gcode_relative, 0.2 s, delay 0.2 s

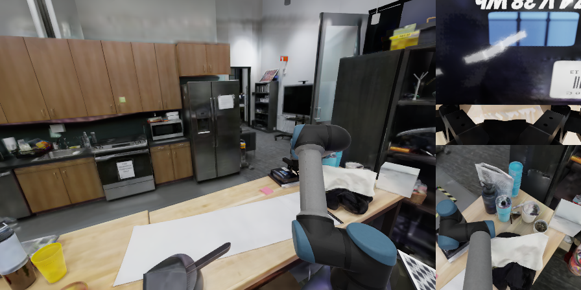R 753 239 16, 3 -4 -100, 76 65 0, 85. Camera -550 202 683, 84 44 -31, 44 -89 -6

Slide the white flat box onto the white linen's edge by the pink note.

G91 G1 X-2.3 Y2.3 Z4.1 A0.0 B0.0 C0.0 S85.0
